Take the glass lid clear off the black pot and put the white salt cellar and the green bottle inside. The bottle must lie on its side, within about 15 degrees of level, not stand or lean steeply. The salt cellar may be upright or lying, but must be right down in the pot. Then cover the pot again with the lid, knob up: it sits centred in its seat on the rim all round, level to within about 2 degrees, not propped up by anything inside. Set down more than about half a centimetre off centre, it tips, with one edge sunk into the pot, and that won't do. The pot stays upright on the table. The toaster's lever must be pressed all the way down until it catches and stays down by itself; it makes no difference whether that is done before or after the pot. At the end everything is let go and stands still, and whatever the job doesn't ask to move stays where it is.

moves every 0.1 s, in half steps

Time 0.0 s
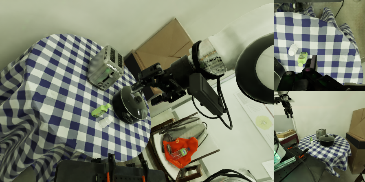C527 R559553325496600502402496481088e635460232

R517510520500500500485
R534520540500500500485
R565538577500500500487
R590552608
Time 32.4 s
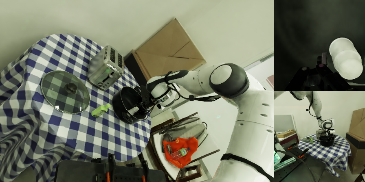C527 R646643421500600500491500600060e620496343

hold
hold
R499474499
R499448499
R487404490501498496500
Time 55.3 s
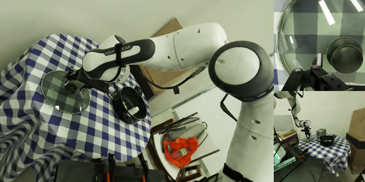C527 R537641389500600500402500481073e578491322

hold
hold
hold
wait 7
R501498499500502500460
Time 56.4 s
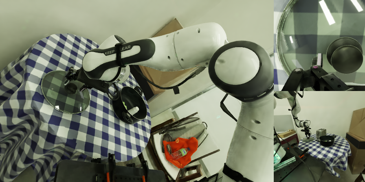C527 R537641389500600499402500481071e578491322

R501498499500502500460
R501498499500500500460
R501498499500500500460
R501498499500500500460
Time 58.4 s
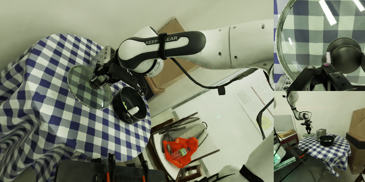C527 R555611387500600499402500482048e595468310

R680440466
R680452486
R675456507
R665456539507496501490
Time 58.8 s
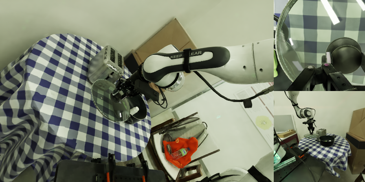C527 R583607383501600496402500483048e607461305

R658456563507496501490
R646456591507496501490
R639458613506498500490
R629462631
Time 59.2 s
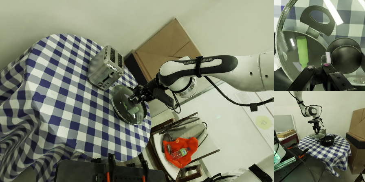C527 R608603392500600499402500482048e615460306

R621468648
R612490653
R608512655
R577542626
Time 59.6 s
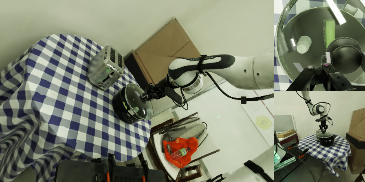C527 R626601408499600500402499483048e619464314

R550562599
R518552569
R498532552
R488508545
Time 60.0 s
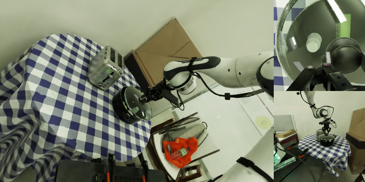C527 R631609414501600498402500482048e618471323

R490492541
R496486535
R501488521
R503496509
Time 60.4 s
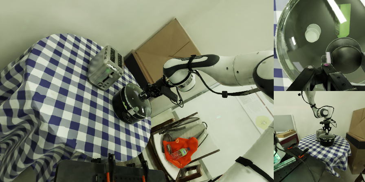C527 R630608419500600500402500482048e618472325

hold
R500504494
R499504496
R497502497
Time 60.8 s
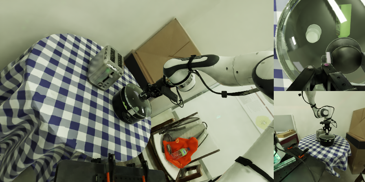C527 R631608419500600499402500482048e619472325

hold
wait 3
R500512497
R500526497
R500536497
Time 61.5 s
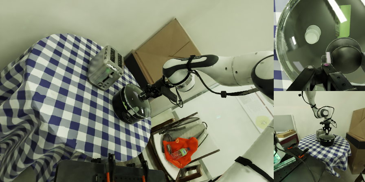C527 R630609418500600498402500482048e618473326

R500542497
R503540503
R504536507
R504524510
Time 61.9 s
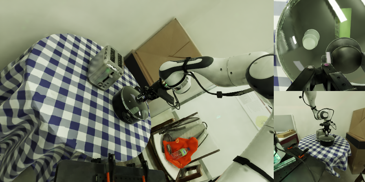C527 R630615417500600497402499482048e618475328

R504514510506500500490
R503506511506500500490
R503504509506500500490
R503504509
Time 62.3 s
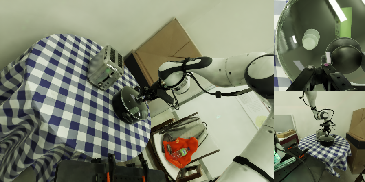C527 R630615417500600498402499482048e618476328

R503506509
R503506506
R501504501
hold
